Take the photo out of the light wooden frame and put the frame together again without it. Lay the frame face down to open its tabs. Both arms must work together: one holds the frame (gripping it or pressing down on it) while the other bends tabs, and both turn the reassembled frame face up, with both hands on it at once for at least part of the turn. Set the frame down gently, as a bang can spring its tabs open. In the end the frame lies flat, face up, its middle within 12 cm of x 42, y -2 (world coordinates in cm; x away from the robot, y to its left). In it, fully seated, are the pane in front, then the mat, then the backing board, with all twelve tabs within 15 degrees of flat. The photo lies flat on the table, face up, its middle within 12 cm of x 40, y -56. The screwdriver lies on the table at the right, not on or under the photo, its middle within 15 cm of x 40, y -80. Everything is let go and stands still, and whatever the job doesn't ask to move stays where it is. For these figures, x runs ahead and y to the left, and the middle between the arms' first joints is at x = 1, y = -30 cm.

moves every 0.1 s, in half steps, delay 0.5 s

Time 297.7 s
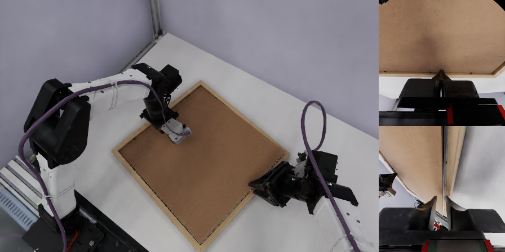C563 R550682292461583540555556438026 L471685346505599491430497429000

R503516505 L437614450469498523500
R501516504 L437614452469498523500
R501516504 L437614452469498523500
R501514502 L437614452469498523500
R501514502 L437614452469498523500
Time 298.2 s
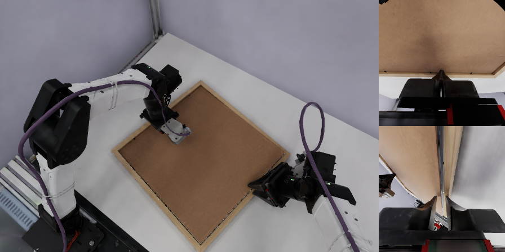C563 R550683292461583539555555437026 L471685346505599491430498429000

R502514499 L437614450469498523500
R502514494 L437614450469498523500
R502516492 L437614450469498523500
R503516490 L437614452469498523500
R503514490 L437614450469498523500
R502522486491500495500 L437614450469498523500
R501530480485500494500 L437614452469498523500
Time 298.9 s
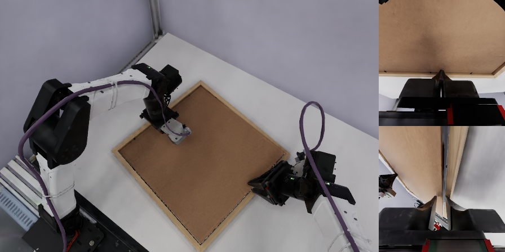C563 R550683294460582541555557439026 L471685346505599491430498429000

R495528486487500494500 L437614452469498523500
R489524493491498495500 L437614452468498525500
R485522500493498496500 L437614450468498525500
R480520505492498498500 L437614452469498523500
R478514511499498502500 L437614450469498523500
R476508510504498507500 L437616450468498525500
R481498509513500514500 L437616450468498525500
R479490515521500520500 L437616450469498523500
R479492515521500520500 L437616450469498523500
R480496513517500515500 L437616450469498523500
R482498512508500508500 L437616450469498523500
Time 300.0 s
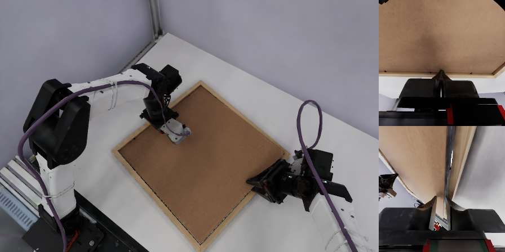C563 R549683295459581542555558440025 L471685346505600492430498429000

R482498512505502505500 L437616450469498523500
R483498508 L437614450469498523500
R483498508 L437614450469498523500
R484498506 L437614450469498523500
R486498505 L437614450468498525500
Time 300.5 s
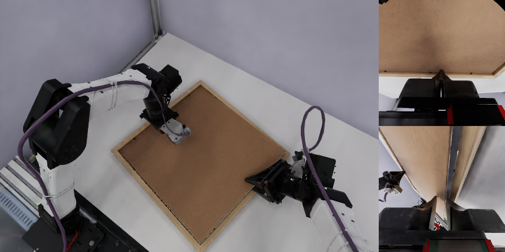C563 R548683297452573549549568446025 L471685346505600492430498429000

R486500505 L437614450466498524500
R487500503 L437614450466498524500
R487500501 L437614450469498523500
R487500501 L437614450469498523500
R487494501503498505500 L437616450468498525500
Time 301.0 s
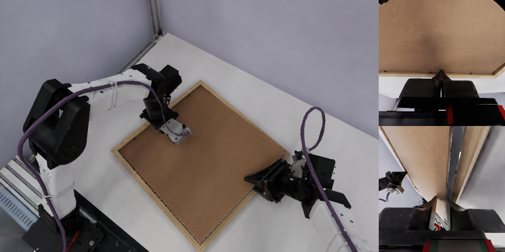C563 R547683298452572550548569446025 L471686346505600492430498429000

R487490501508498508500 L437616450466498524500
R490484499516498517500 L437614450469498523500
R490480499525500523500 L437616450467498522500
R490474499526500526500 L437616450466498524500
R490470499526500526500 L437616450468498525500
R489466501527504524500 L437614450468498525500
R491462504529508522500 L437614450467498522500
R493456502530514519500 L437614450467498522500
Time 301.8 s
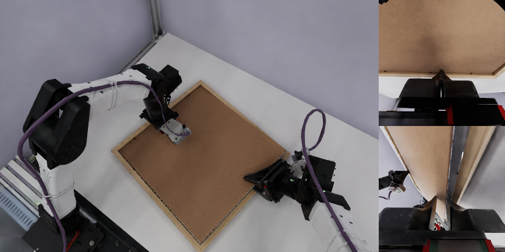C563 R547683298448566554544575451025 L471686346505600492430498429000

R497450503531520515500 L437616450468498525500
R501444502532530513495 L437616450468498525500
R505436505534536511495 L437614450467498522500
R507428512537542508492 L437616450467498522500
R511416520542546507495 L437616450466498524500
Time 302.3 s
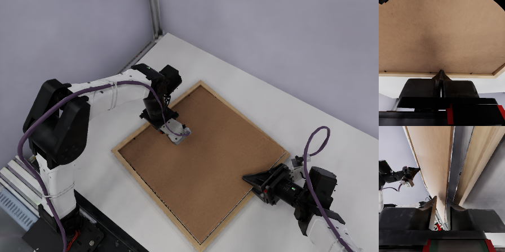C563 R544683299442549565532587463025 L471686346505600492430498429000

R512408524542548505492 L437614450469498523500
R517400528545550504495 L437614450469498523500
R521400531542550499495 L437614450466498524500
R521404531538548496500 L437614450466498524500
R519410528535548493500 L437614450466498524500
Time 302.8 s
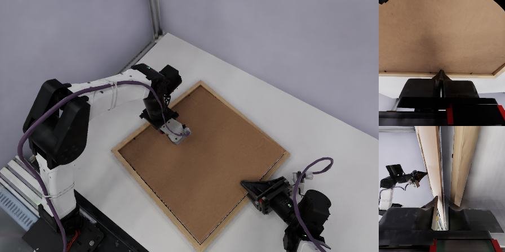C563 R543684295454537580519593468016 L471686346505600492430498429000

R517414528531546492500 L437616450467498522500
R515416527531548494500 L437616450467498522500
R516418525529548493500 L437616450467498522500
R514420525528536497500 L438616448467498522500
R515420523525524499500 L438616448467498522500
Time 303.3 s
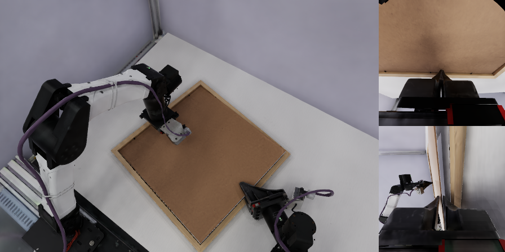C563 R543682294479529593514595473012 L471686346505600492430498429000

R515422523525514501500 L438618446467498522500
R513422522522510502500 L430640439462498525500
R513422522522508502500 L434640438462498525500
R513422522522508502500 L439626444465498522500
R511428520522506502500 L439624444465498522500
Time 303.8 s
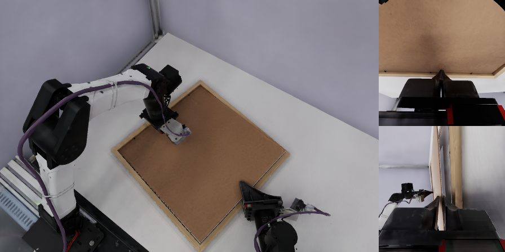C563 R543681294498527596514595473012 L471686346505600493430498429000

R510440517518504501500 L434642436460498524500
R508456515515504500500 L439628442465498522500
R507466512513502499500 L439626442465498522500
R503472511511500499500 L439624444465498522500
R500480508508498500500 L439622444465498522500
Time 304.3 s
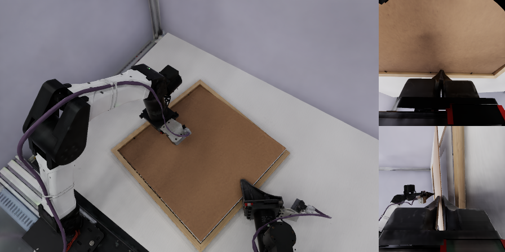C563 R544677296501523597513596477010 L471686347504600494430498429000

R498486506506498500500 L441622444463498521500
R499490504 L441620444463498521500
R498494501 L441618444463498521500
L441618444463498521500
R496500499 L441616444463498521500
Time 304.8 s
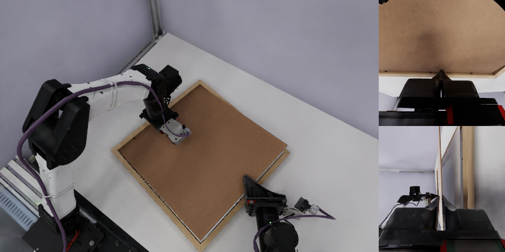C563 R545673297503519598513597481010 L471685347504600494430499429000

R496502499 L441614444463498521500
L440614446463498521500
R496502499 L440614446463498521500
L440612446463498521500
L440612446463498521500
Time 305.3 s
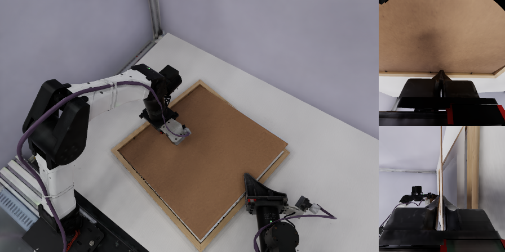C563 R545672298503517598512598483010 L471685347504600494430499429000

L440612446463498521500
R504502495 L440614446463498521500
R507502489 L440614446463498521500
R508502488 L440614446463498521500
R511504482 L440612446463498521500
R514504479 L440612446463498521500
R517506478 L440612446463498521500
R513510477 L440614446465498522500
R510514478 L440614446465498522500
R505518481494502500500 L440614446463498521500
R505518481494502500500 L440612446463498521500
R505520481494502500500 L440612446465498522500
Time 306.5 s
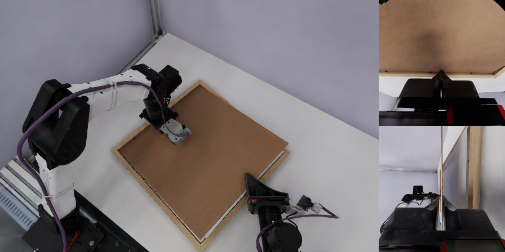C563 R546670297502515599512598485010 L471685347504600494430498429000

R505520481494502500500 L440612446465498522500
R504518485494502498500 L440612446463498521500
R501514490 L440614446465498522500
R499510496 L440614446465498522500
R499508498 L440614446465498522500
R499508498 L440616446465498522500
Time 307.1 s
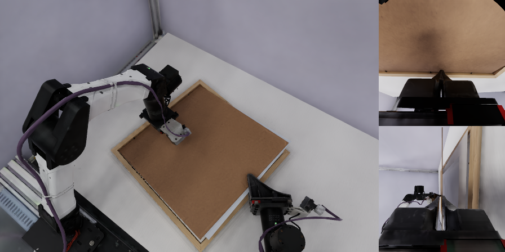C563 R547670296502515599512598485010 L471685347504600494430498429000

R498508499 L441616444465498522500
R500506500 L441616444465498522500
R500506500 L441616444465498522500
R500506500 L441618444465498522500
R500504500 L441618444465498522500
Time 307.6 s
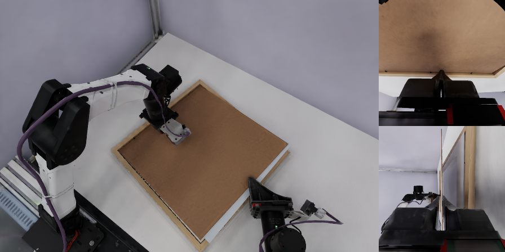C563 R547671295503516599513598484010 L471685347504600494430498429000

R500504500 L441618444465498522500
R500504500 L441620444465498522500
R500504500 L441620444465498522500
R500504500 L439620444465498522500
R502504501 L441620444463498521500
R500504500 L441622444463498521500
R500504500 L441622444465498522500
L441622444465498522500
L439622444465498522500
L439622444465498522500
L439622444465498522500
L439622444465498522500
L439622444465498522500
R508500494 L441620444465498522500
R514500485 L441620444465498522500
R518500480 L441620444465498522500
R521498477 L439622444463498521500
R516490479 L441622444465498522500
R511484482504496501500 L441622444465498522500
R509484484506494502500 L439622444465498522500
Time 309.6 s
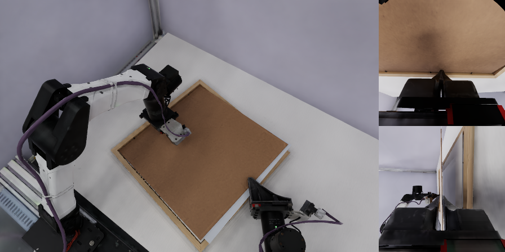C563 R548672294503518598513598482010 L471685347504600494430498429000

R509484484506494502500 L439622444465498522500
R506486485506496502500 L441620444465498522500
R501486488506496500500 L439620444465498522500
R498482493506496500500 L441620444465498522500
R497482495506496500500 L439620444465498522500
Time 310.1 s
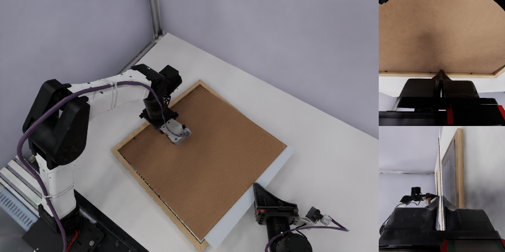C563 R552673290504520598512597480010 L471686347504600494430498429000

R497482497506496500500 L441620444465498522500
R497486497506496500500 L439620444465498522500
R497488497506496502500 L441618444465498522500
R497488497506496502500 L441618444465498522500
R497488497 L441616444465498522500
